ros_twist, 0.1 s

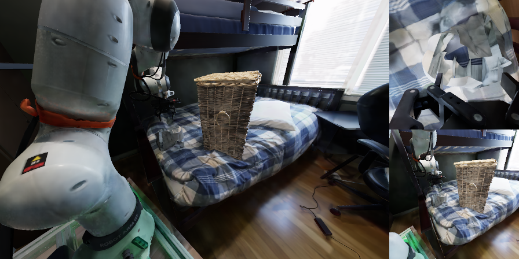R 483 385 231, 3 5 -100, -73 68 2, 88. Camera 24 -305 550, 65 60 -46, 64 -76 -9

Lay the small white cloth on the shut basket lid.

twist: {linear: {x: 0.000, y: 0.000, z: 0.000}, angular: {x: 0.00, y: 0.00, z: 0.00}}
gripper: {position: 0.088}
